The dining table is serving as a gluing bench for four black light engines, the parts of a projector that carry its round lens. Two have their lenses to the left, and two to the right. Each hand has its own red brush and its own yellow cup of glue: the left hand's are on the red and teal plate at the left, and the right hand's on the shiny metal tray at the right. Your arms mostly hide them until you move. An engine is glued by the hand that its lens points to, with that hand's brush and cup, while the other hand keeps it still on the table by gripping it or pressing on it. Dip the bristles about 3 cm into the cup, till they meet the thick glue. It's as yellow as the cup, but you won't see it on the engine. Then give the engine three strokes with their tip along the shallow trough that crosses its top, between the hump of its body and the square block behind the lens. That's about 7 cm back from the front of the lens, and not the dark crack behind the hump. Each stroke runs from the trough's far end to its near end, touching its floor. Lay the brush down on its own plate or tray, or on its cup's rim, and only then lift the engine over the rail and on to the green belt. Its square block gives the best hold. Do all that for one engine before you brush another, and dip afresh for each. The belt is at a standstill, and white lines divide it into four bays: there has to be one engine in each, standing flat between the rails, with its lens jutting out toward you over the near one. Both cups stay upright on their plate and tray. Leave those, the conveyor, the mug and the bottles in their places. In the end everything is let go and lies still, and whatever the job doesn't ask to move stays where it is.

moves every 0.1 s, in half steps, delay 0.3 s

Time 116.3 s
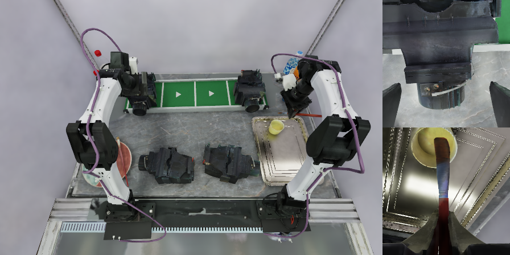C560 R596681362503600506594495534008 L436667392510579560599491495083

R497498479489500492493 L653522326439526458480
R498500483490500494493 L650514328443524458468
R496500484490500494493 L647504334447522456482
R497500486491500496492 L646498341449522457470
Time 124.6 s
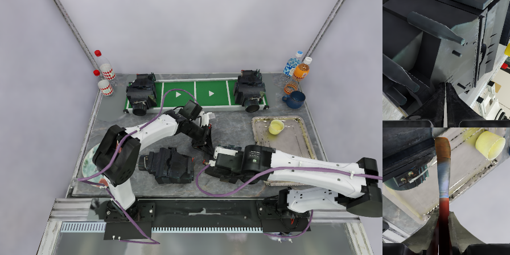C560 R552674313523576560519435574008 L516688326577562481558421480000

L491514505502498508500
L491514505502498508500
L491514505502498508500
R498514501 L491514505502498508500
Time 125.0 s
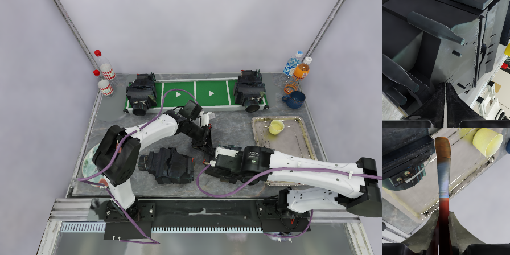C560 R552674314524575562519434573008 L516688326577562481558421480000

R499526503 L491514505502498508500
R497530504 L491514505502498508500
R497526506 L491514505502498508500
R494520506 L491514505502498508500
R493518504 L491514505502498508500
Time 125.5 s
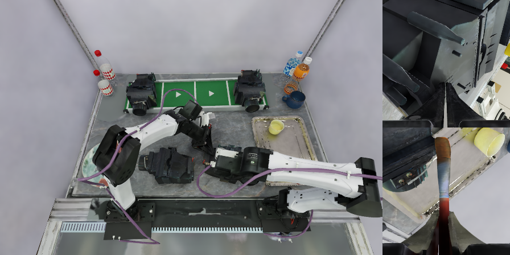C560 R553677313525575561518434573008 L516688326577562481558421480000

R493514499 L491514505502498508500
R494512497 L491514505502498508500
R493512490 L492514507504498507500
R490512482 L491514505502498508500
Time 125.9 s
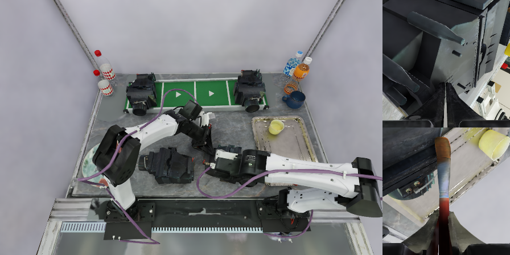C560 R553680313525575561519434573008 L516688326577562481558421480000

R485508476 L491514505502498508500
R478502469497502506493 L491514505502498508500
R480504463495502507493 L491514505502498508500
R482504458491504509493 L491514505502498508500
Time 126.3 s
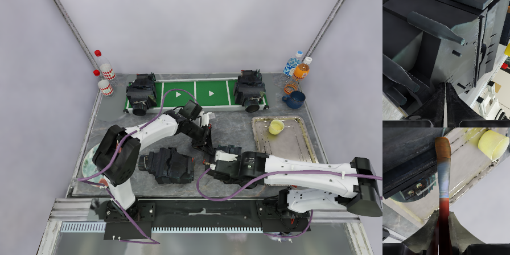C560 R552680313525573564518432571008 L516688326577562481558421480000

R481504453490504507492 L491514505502498508500
R481506449489504508492 L491514505502498508500
R480506447488504507492 L491514505502498508500
R481504444486506508492 L491514505502498508500
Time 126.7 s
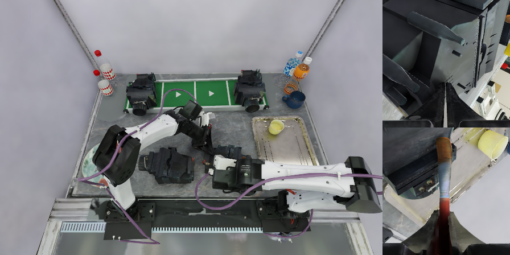C560 R551681309524571566517430569008 L516688326577562481558421480000

R481504444486506508492 L491514505502498508500
R481504444486506508492 L491514505502498508500
R480506447486506508492 L491514505502498508500
R481506449487506509492 L491514505502498508500
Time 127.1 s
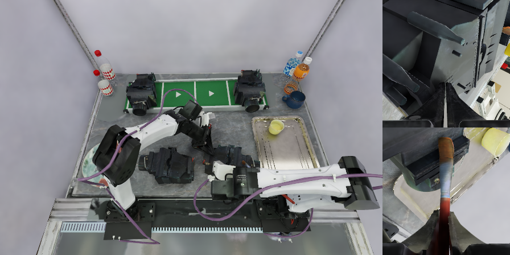C560 R550681304524571566516430569009 L516688326577562481558421480000

R480504454487506509492 L491514505502498508500
R481500456486506508492 L491514505502498508500
R480494463484506509492 L492514507502498508500
R481488469486506508492 L491514505502498508500
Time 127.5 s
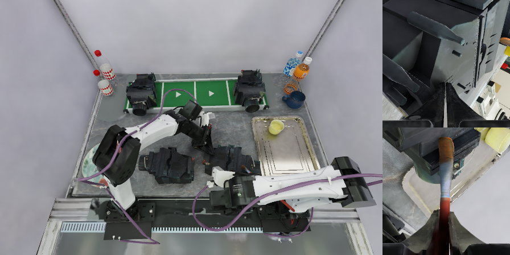C560 R549681300524570567515429569009 L516688326577562481558421480000

R483482477487504509492 L491514505502498508500
R485478485488502511492 L491514505502498508500
R494468494491502516492 L492514507502498508500
R503460501491500521492 L491514505502498508500
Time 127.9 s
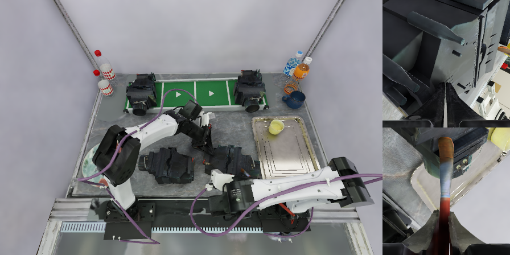C560 R547680297523572565518431570009 L516688326577562481558421480000

R509450509491500525492 L491514505502498508500
R514442517493498524492 L491514505502498508500
R516444530495498512492 L492514507502498508500
R518450538497496499492 L491514505502498508500
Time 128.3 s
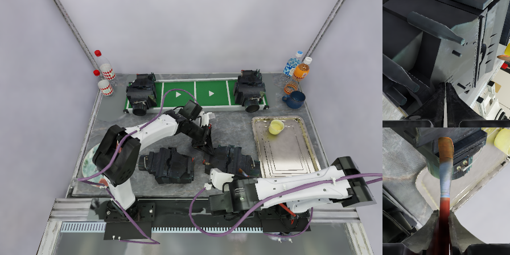C560 R546677297517575564524434571009 L516688326577562481558421480000

R513466550498494483492 L491514505502498508500
R509478559497494474492 L491514505502498508500
R507490560496494475492 L491514505502498508500
R501500556497492481492 L491514505502498508500
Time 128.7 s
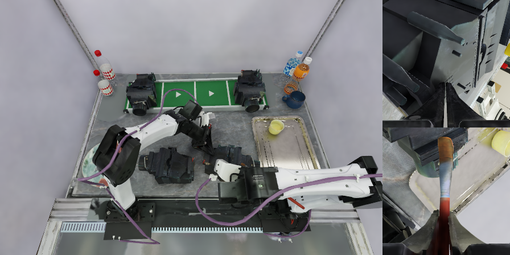C560 R549672302515576563528436571009 L516688326577562481558421480000

R498506547498492492492 L491514505502498508500
R499510539499492498492 L491514505502498508500
R502514529499494498492 L491514505502498508500
R502512520 L491514505502498508500
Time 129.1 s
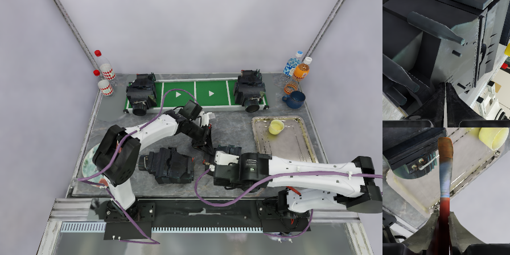C560 R551672310524575561521434572009 L516688326577562481558421480000

R498504513 L491514505502498508500
R498500508 L491514505502498508500
R499496507 L491514505502498508500
R501496506 L489514506502498508500
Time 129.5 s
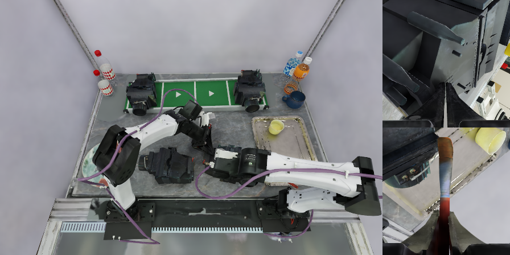C560 R552675312525575561519434573009 L516688326577562481558421480000

R503494505 L491514505502498508500
R503494505 L491514505502498508500
R503496505 L491514505502498508500
R502496504 L492514507502498508500
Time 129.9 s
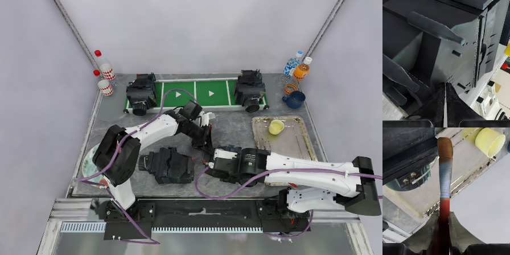C560 R551675313525575561518434573009 L516688326577562481558421480000

L491514505502498508500
L491514505502498508500
L489514506502498508500
L491514505502498508500
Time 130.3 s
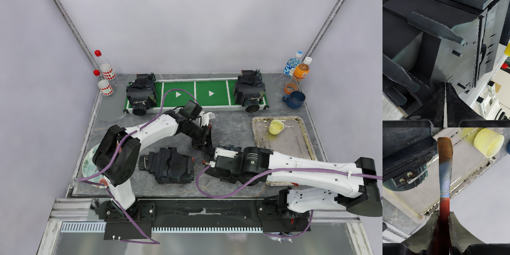C560 R552674313524575562519434573009 L516688326577562481558421480000

L491514505502498508500
R501512502 L491514505502498508500
R502524504 L491514505502498508500
R503528505 L491514505502498508500
R500526504 L491514505502498508500
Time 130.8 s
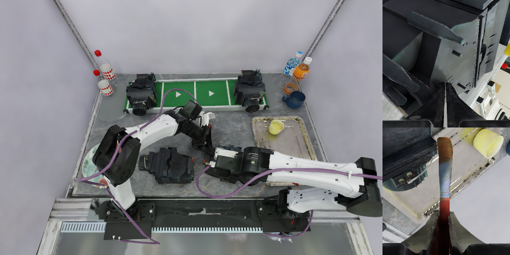C560 R552675313523575562518434573008 L516688326577562481558421480000

R496518502 L491514505502498508500
R496516500 L491514505502498508500
R495514496 L491514505502498508500
R496512493 L491514505502498508500
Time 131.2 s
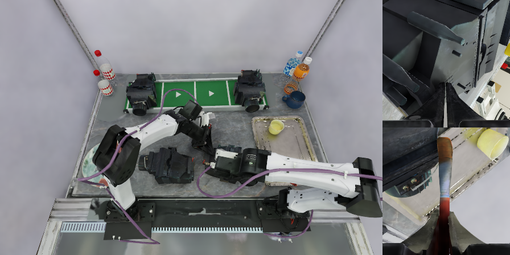C560 R553679314525575561518434573008 L516688326577562481558421480000

R492510486 L491514505502498508500
R491512480 L491514505502498508500
R485508472500502504492 L491514505502498508500
R479502466499502507492 L491514505502498508500
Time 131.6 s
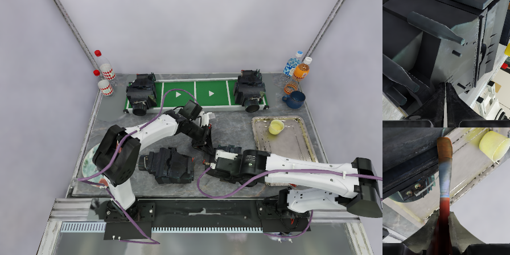C560 R553680314525575562518434573008 L516688326577562481558421480000

R481504460496504505492 L491514505502498508500
R483506457495504503492 L489514506502498508500
R484506454492504502492 L491514505502498508500
R483506448490504503492 L491514505502498508500
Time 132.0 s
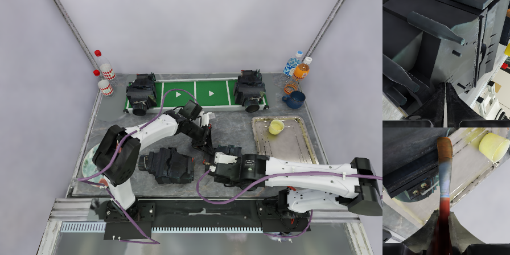C560 R551680311522573564519432571008 L516688326577562481558421480000

R483506443490506503492 L491514505502498508500
R481508440488506504492 L491514505502498508500
R481508440488506504492 L491514505502498508500
R482508442489508506492 L491514505502498508500
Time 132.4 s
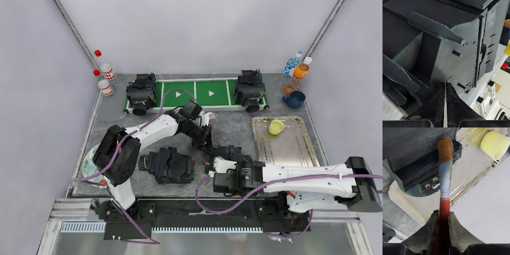C560 R550681307523572566517431570008 L516688326577562481558421480000

R481508444488508507492 L491514505502498508500
R482508446487508505492 L491514505502498508500
R481506449487506505492 L491514505502498508500
R480504451487506505492 L491514505502498508500
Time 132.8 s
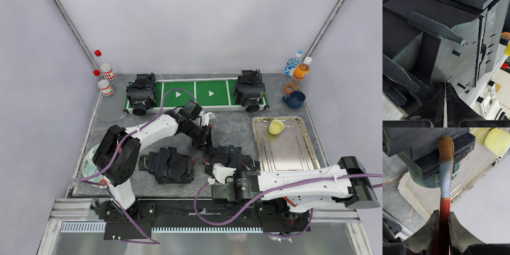C560 R550681302523571566516430570009 L516688326577562481558421480000

R480498459488506504492 L491514505502498508500
R479492466488506504492 L491514505502498508500
R481482474490504507492 L491514505502498508500
R487476480491504509492 L491514505502498508500
